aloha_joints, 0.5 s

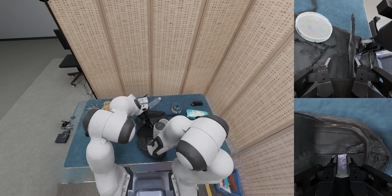R joints -6 -3 48 -172 15 170 70, 240 -69 47, -1 0 -100, -100 -3 1, 16. L joints -61 13 44 -136 -55 115 62, 373 -1 137, -38 -54 -75, -91 5 42, 44. Camera -114 -11 1091, 64 3 -77, 1 -100 -3
[-1.069, 0.230, 0.776, -2.375, -0.951, 2.004, 1.078, 0.51, -0.109, -0.053, 0.834, -3.011, 0.269, 2.961, 1.216, 0.19]

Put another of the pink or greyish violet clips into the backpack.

[-1.069, 0.230, 0.776, -2.375, -0.951, 2.004, 1.078, 0.51, -0.092, -0.071, 0.827, -3.012, 0.301, 2.954, 1.187, 0.36]
